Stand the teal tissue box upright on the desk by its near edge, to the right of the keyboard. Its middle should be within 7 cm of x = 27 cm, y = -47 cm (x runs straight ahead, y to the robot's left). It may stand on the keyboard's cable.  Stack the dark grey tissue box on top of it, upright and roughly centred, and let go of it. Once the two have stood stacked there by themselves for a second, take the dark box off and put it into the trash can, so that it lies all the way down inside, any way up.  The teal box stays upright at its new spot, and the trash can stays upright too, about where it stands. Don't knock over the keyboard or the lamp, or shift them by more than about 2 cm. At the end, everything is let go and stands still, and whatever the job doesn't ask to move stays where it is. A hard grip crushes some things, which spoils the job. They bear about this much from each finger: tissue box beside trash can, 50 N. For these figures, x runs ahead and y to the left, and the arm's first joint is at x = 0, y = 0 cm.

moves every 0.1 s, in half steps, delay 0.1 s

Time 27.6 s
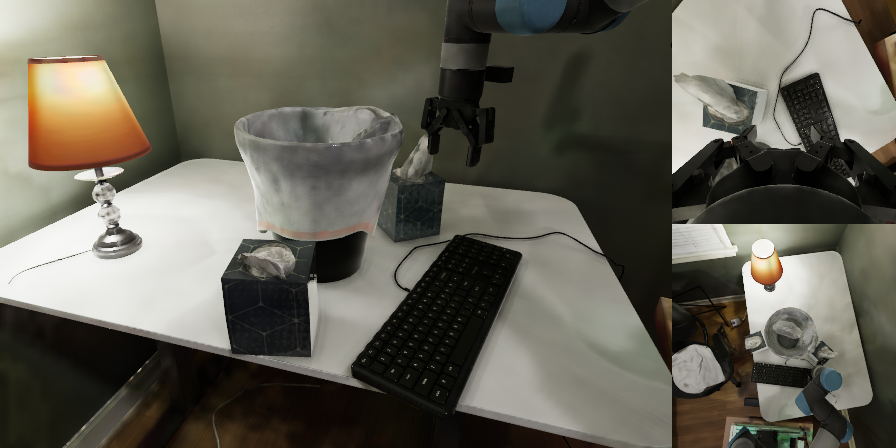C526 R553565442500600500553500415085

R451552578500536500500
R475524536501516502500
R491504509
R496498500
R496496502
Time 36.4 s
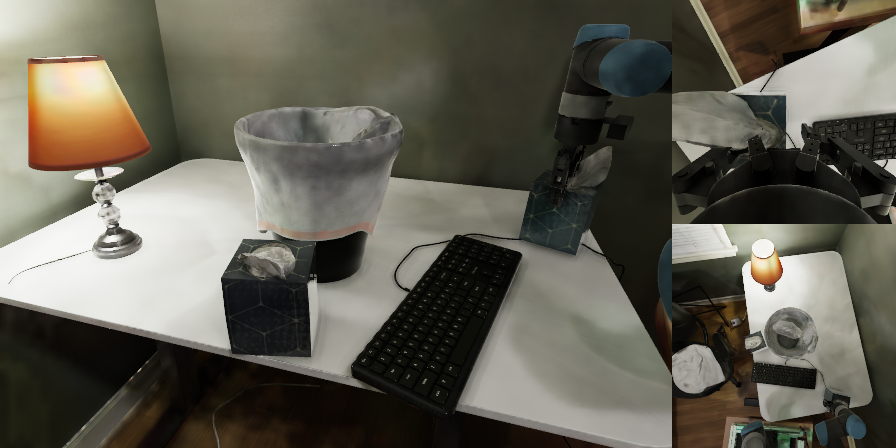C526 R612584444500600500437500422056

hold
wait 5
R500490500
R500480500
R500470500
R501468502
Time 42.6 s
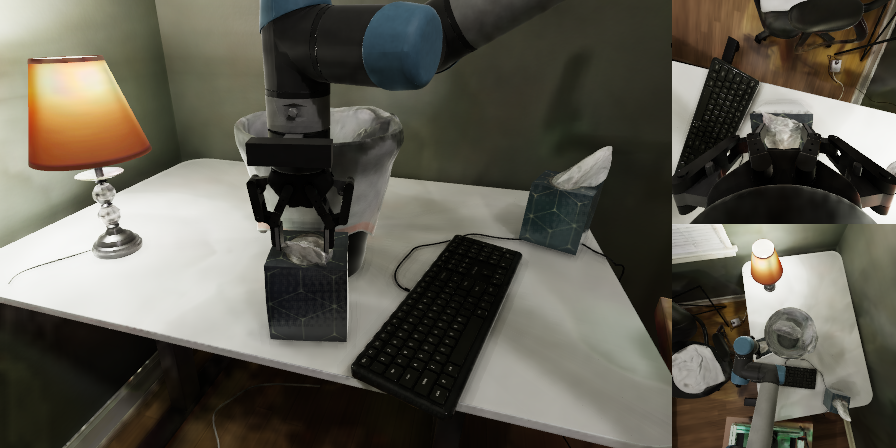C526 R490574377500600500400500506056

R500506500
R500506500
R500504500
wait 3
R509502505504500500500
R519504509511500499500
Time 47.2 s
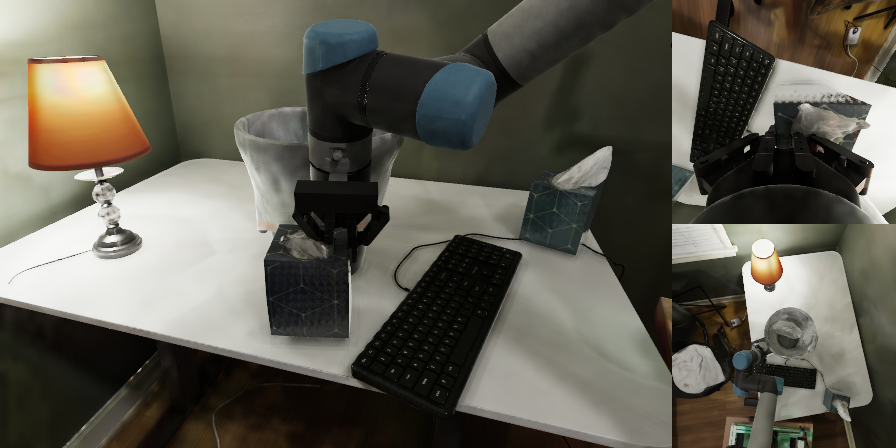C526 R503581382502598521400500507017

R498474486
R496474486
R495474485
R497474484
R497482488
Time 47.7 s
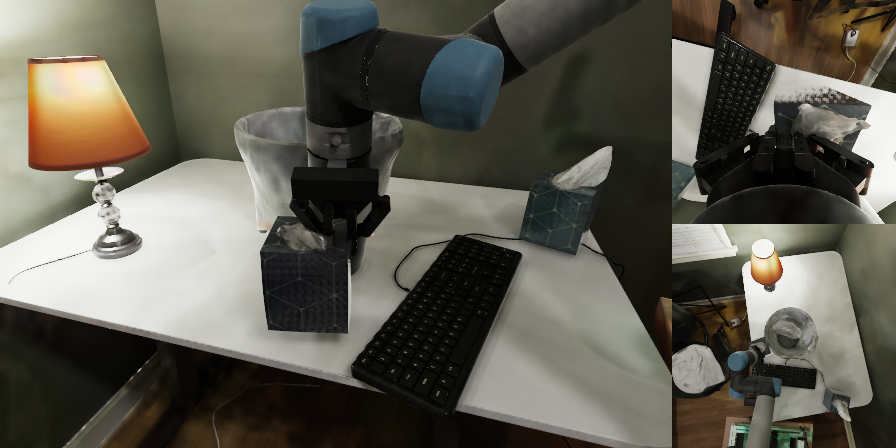C526 R503576379502598521400500507017

R497490495
R497498499
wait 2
R510488493
R540462481497504499490
R582432463496506495490
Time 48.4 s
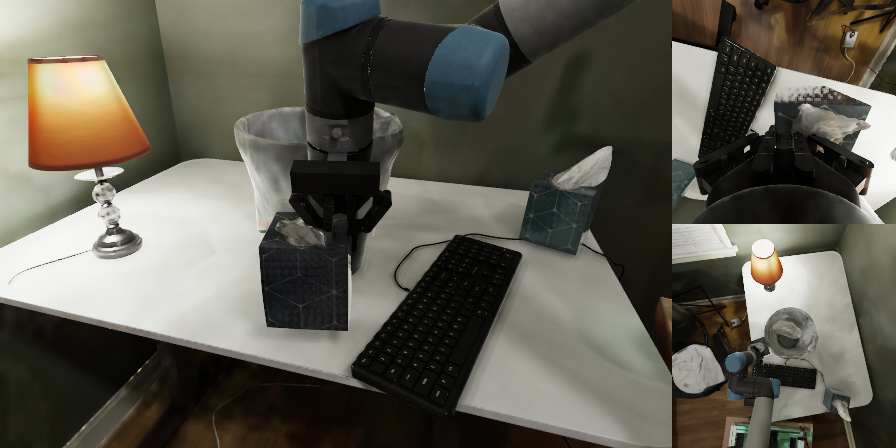C526 R504573377502598521400500507017

R620410446495510494490
R644406430494510492490
R656414422494510492490
R648432424494510492490
R624454435495508494490
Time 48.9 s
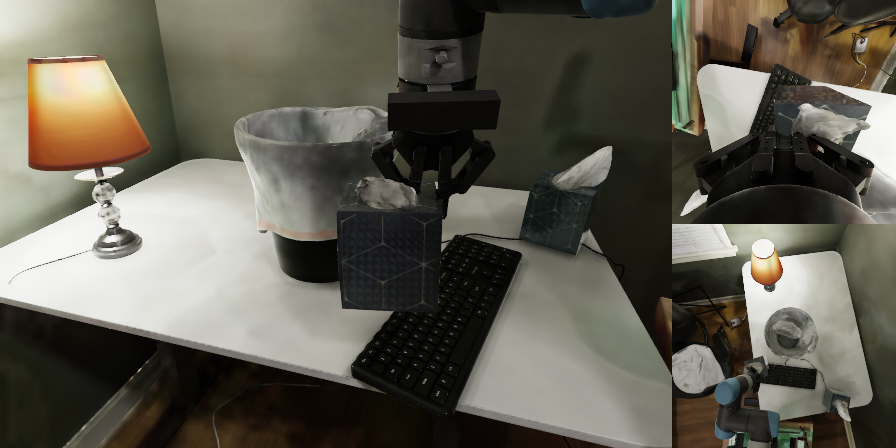C526 R532554364508598517401506514017

R581476455496506497490
R539492479
R511500495
hold
hold
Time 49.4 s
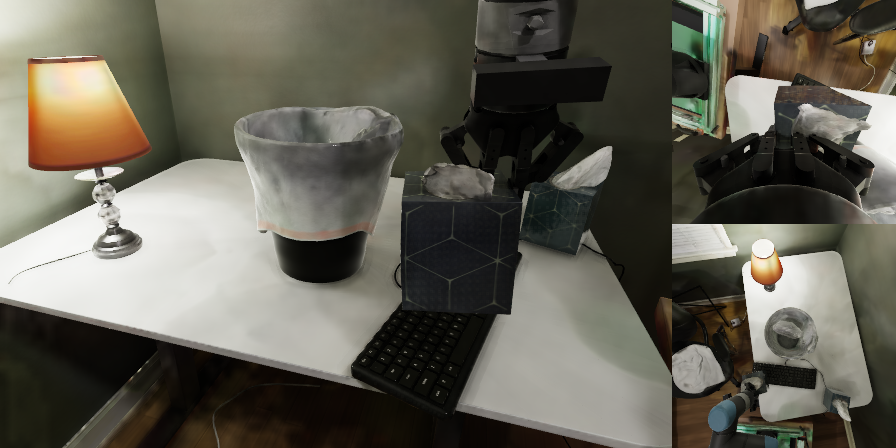C526 R545549356510598515402508517017

hold
R502502508499506498490
R505498535500520500490
R513494575500544500490
R529490617501566502490
R545488651503586501490
R568486673504600503490
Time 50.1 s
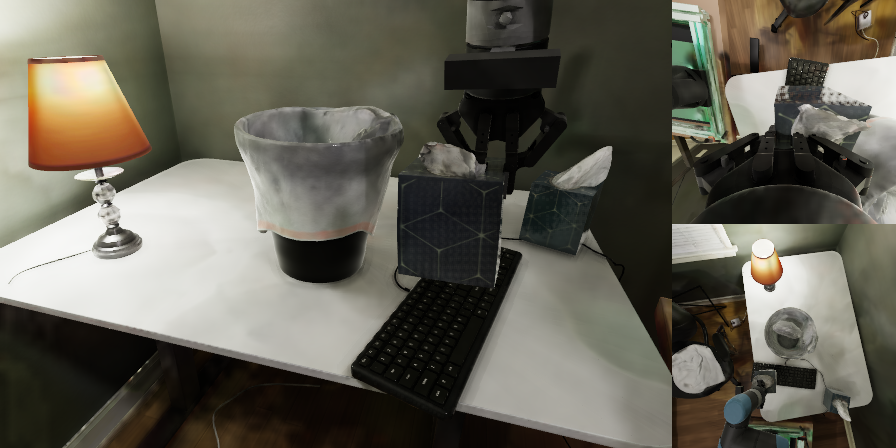C526 R549548371514598511411507545017

R593486688504610500490
R622486693504618500490
R647488690505622497490
R669488677505622497490
R683490655505616497490
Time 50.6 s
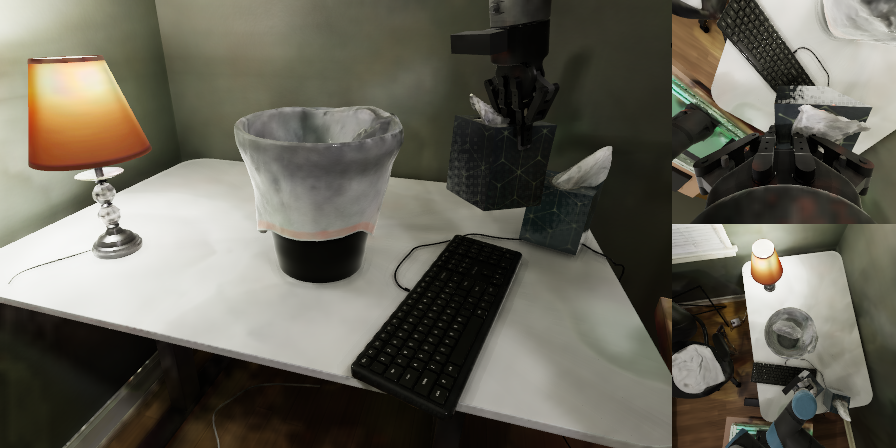C526 R574545413519598500480504598017

R687492629505608497490
R677496600503596496490
R657498576503582496490
R623498550501562497490
R578500530501538497490
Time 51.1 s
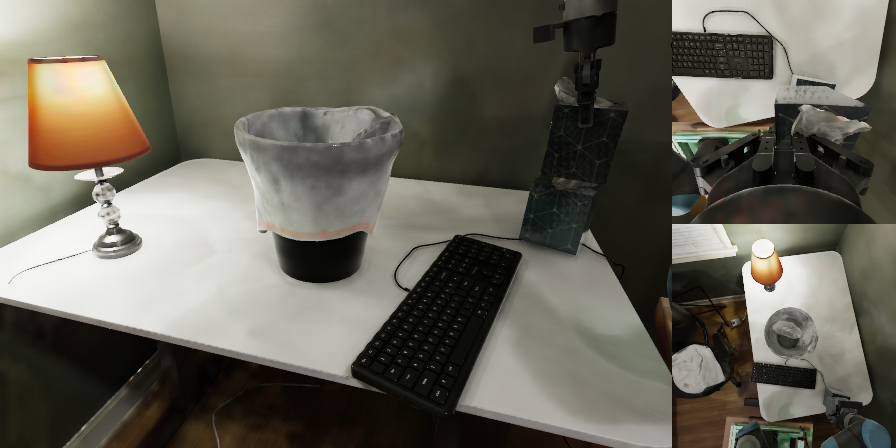C526 R614543438517598489554500584017

R535500512499516498490
R509502505
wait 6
R492506506
R485510511
R481514516
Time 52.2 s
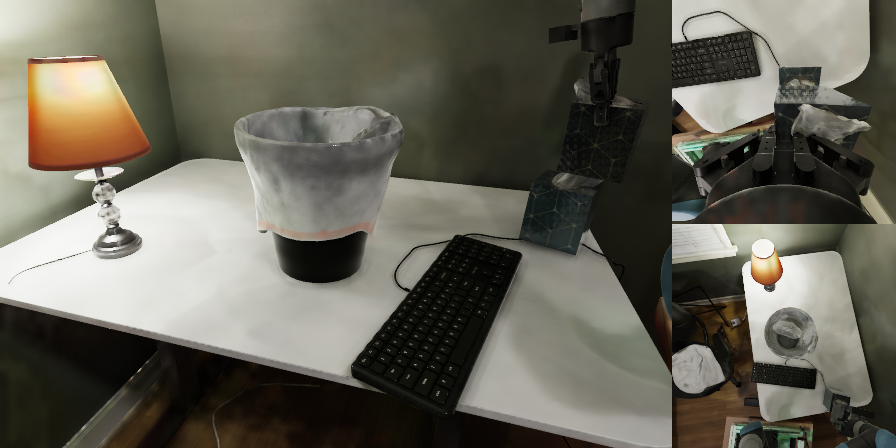C526 R620543441517598487564500577017

R481514516
R479514517
R477514517
R477514517
R477514517
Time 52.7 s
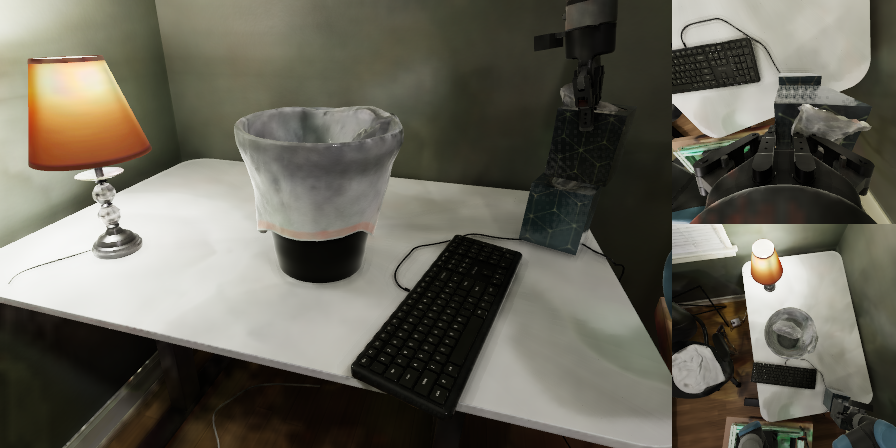C526 R616547444517598486564500577017

R485516511
R492518506
R498518501
R497514499
R497510499
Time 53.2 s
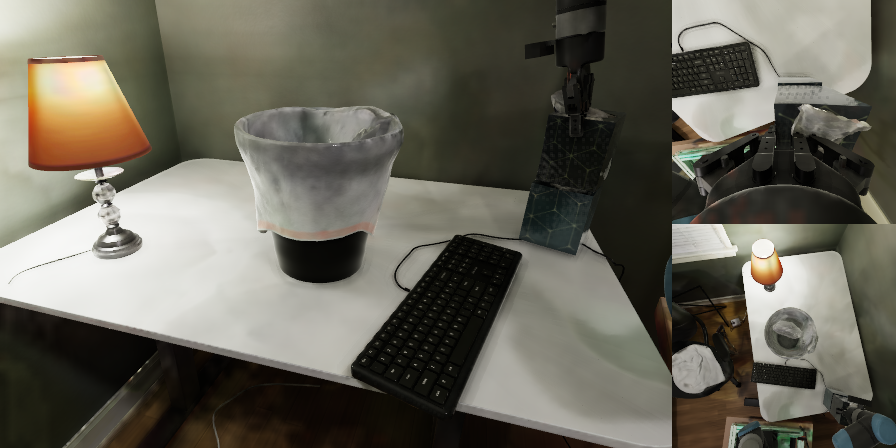C526 R614550446517598487564500577017

R497508499
R497506499499500503539
R497504499499500503539
R497504499499500503539
R499502498500500500529
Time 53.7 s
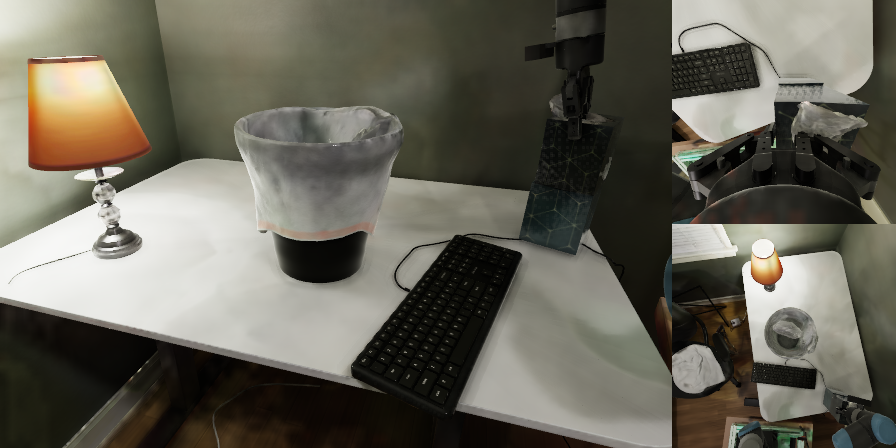C526 R614551446516598487564500577034

R499502498500500500516
hold
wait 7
R500488500
R500476500
R498468501505500506500
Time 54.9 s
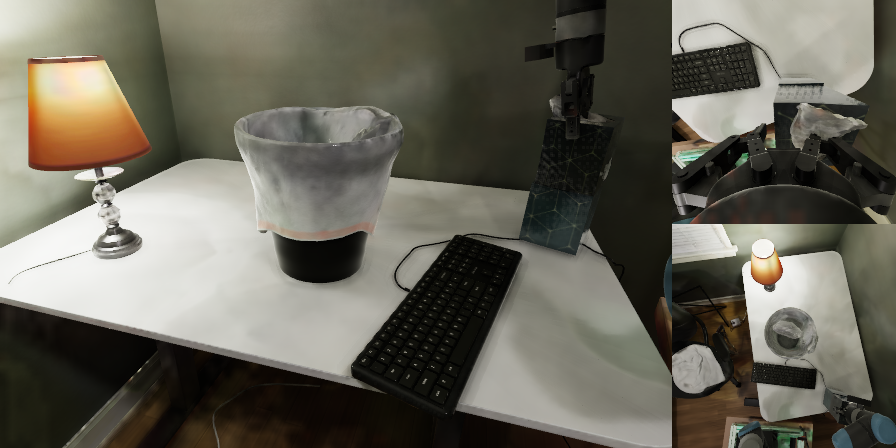C526 R614550446516598486564500577056

R498468501510500513500
R498470501515500517500
R501470502515500517500
R501470502515500517500
R501470502515500517500
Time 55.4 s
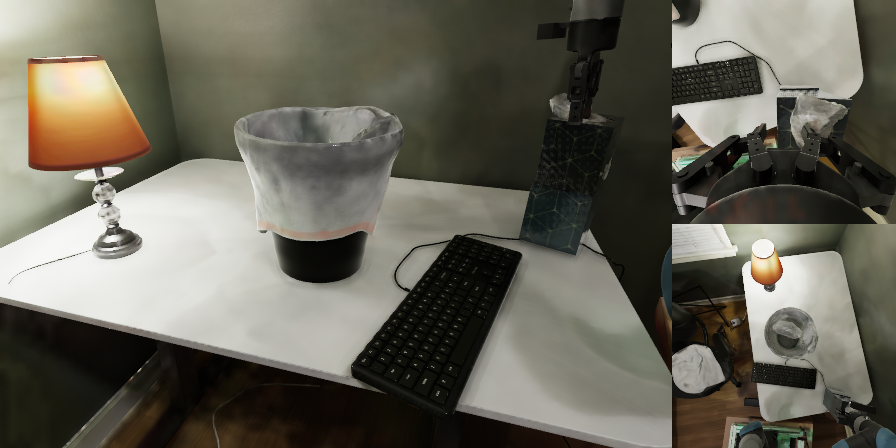C526 R613544446506600495564501577056

R500480500510500511500
R500492500
R503498501
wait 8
R500512500
R502522499499502498500
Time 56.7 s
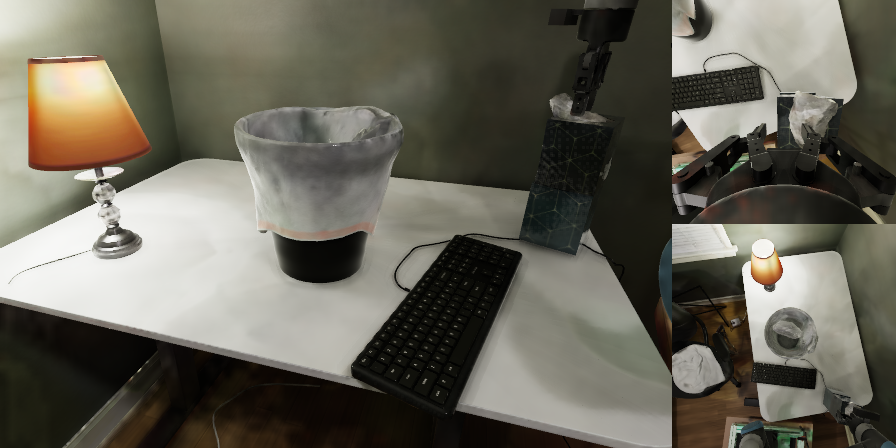C526 R613541446499600500564500577056

R502532499
R502534499499504498500
R502536499500504500494
R502534499500504500494
R502526499500502500495
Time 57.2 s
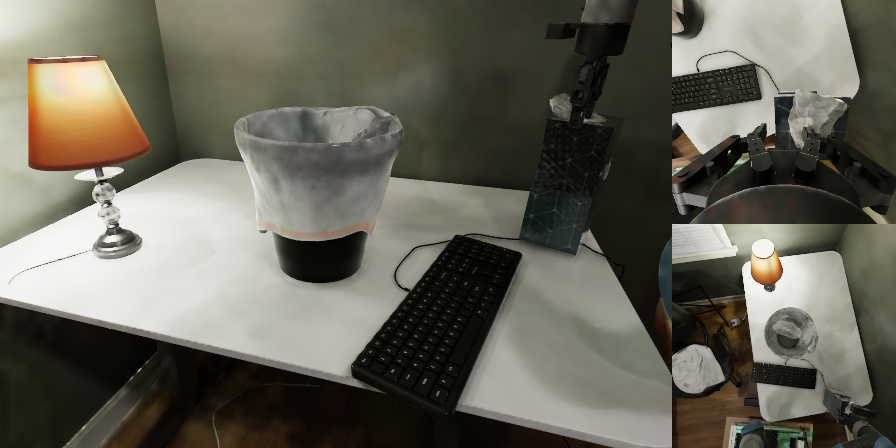C526 R614547446500600500566500576053

R499522498
R499522498
R499522498
R500520500
R500514500
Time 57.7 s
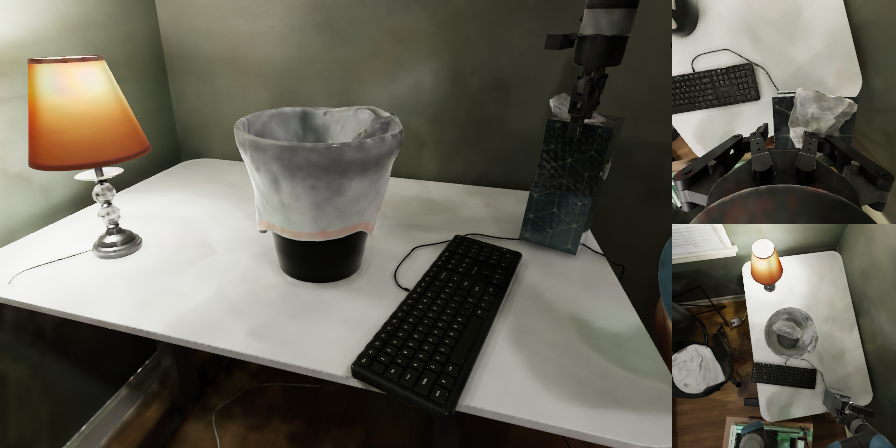C526 R614551446500600501566499575050

R499512498
R501508497497500499460
R501508497497500499460
R500506500498500501460
R497506499500500500468
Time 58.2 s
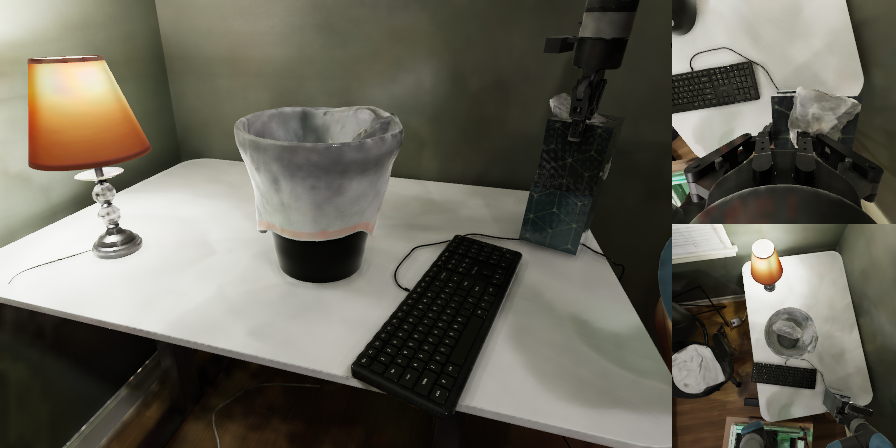C526 R615552446501600500566500575026

R497504499500500500481
R499504498500500500483
R502504499498500501483
R502502499498500501483
R501502497
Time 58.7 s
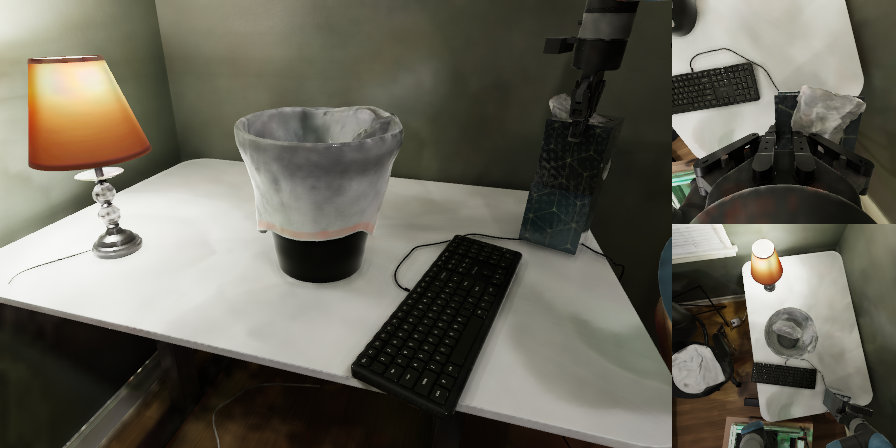C526 R614552446500600500566500575017

hold
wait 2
R500492500
R500482500
R499474498
R501472497
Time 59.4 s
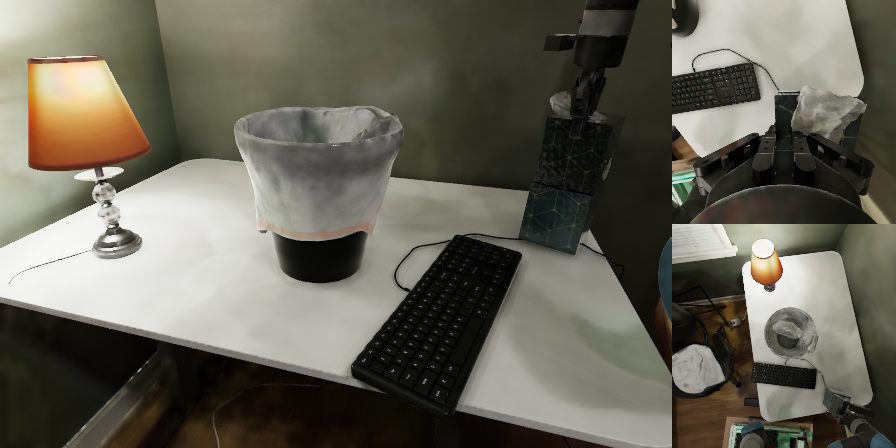C526 R614550446500600500566500575017

R500470500
R500468500
R500476500
R500486500
R501494502
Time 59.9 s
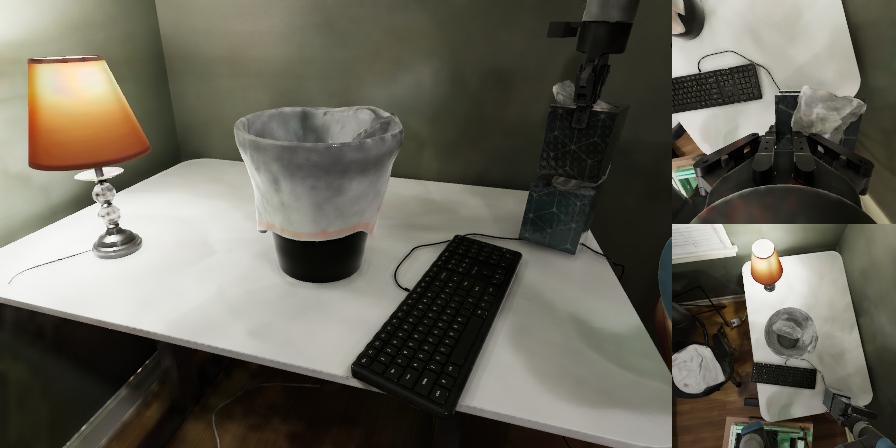C526 R614546446500600499566501575017

R501494502
R500494500
R500496500
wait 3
R482488504500496500490
R433458512500484500490
R363418514498470501490
